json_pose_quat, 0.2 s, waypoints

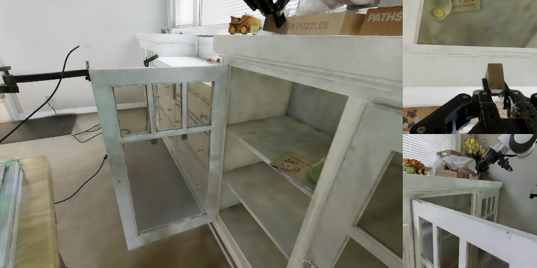R 600 -88 411, 70 -4 -72, 11 99 5, 16. Camera 198 -372 377, 54 71 -45, 80 -59 2
{"arm": {"position": [0.600, -0.088, 0.411], "rotation": [0.376, 0.060, 0.925, 0.001], "gripper": 0.016}}

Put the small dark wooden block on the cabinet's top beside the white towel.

{"arm": {"position": [0.632, -0.150, 0.454], "rotation": [0.394, 0.067, 0.916, -0.032], "gripper": 0.000}}
